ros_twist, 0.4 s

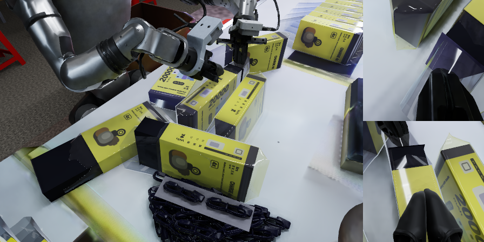R 318 67 123, 26 77 -59, 97 -22 13, 0. L 318 162 81, 36 -62 -70, -78 -61 14, 0. Camera 567 -354 446, -48 53 -70, 78 63 -5

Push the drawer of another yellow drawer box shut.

right_twist: {linear: {x: -0.001, y: 0.001, z: -0.001}, angular: {x: 0.00, y: 0.00, z: 0.00}}
right_gripper: {position: 0.000}
left_twist: {linear: {x: 0.000, y: -0.001, z: 0.001}, angular: {x: 0.01, y: 0.00, z: 0.00}}
left_gripper: {position: 0.000}
